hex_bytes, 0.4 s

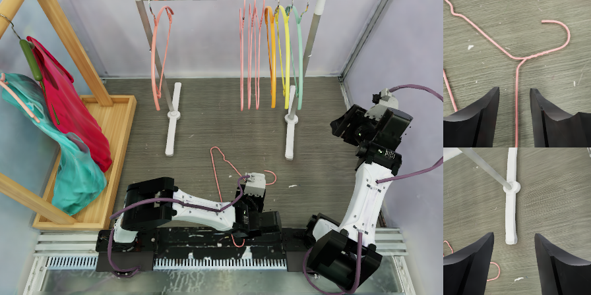R 356 683 461, -2 47 88, 93 34 -16, 49. L 82 874 311, 16 48 86, 98 1 -19, 36. Camera 941, -1 87 49, 100 1 0

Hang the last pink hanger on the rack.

8008008008008008006C86D480B89880080080096C
